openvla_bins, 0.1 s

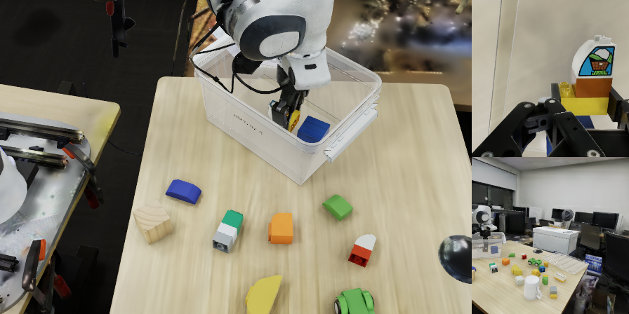R 113 -80 1044, -2 61 79, 52 -67 53, 48. Camera 817, 0 -61 -79

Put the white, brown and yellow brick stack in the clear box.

128 128 128 128 128 128 24
